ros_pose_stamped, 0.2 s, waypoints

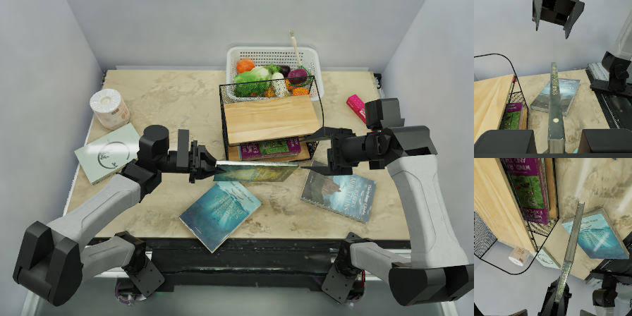R 209 -148 303, 29 61 -73, -91 -6 -41, 60. L 216 55 201, 7 -98 -17, -99 -4 -15, 9. Camera -158 14 939, 49 0 -87, 1 -100 1
right_pose: {position: {x: 0.2087, y: -0.1481, z: 0.3027}, orientation: {x: -0.722, y: 0.588, z: 0.087, w: 0.354}}
right_gripper: {position: 0.0601}
left_pose: {position: {x: 0.2162, y: 0.0553, z: 0.2014}, orientation: {x: 0.517, y: -0.565, z: 0.504, w: 0.401}}
left_gripper: {position: 0.0090}

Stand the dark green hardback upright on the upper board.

right_pose: {position: {x: 0.2088, y: -0.1483, z: 0.3026}, orientation: {x: -0.722, y: 0.589, z: 0.087, w: 0.354}}
left_pose: {position: {x: 0.2270, y: 0.0363, z: 0.2404}, orientation: {x: 0.436, y: -0.602, z: 0.585, w: 0.324}}
left_gripper: {position: 0.0000}
